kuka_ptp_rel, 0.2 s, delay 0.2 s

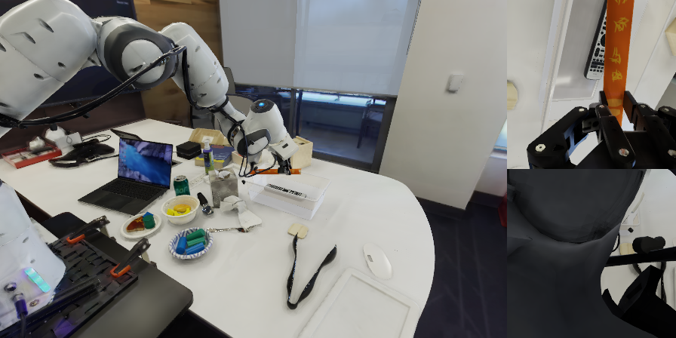R joints -29 55 11 -89 8 174 42, 765 -269 191, 53 -4 -85, 83 25 50, 25. Camera -49 -614 642, 76 47 -45, 52 -85 -2

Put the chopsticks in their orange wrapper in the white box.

PTP_REL {A1 1.24, A2 10.39, A3 -0.50, A4 11.85, A5 0.40, A6 0.32, A7 1.80}
GRIP(0.0)
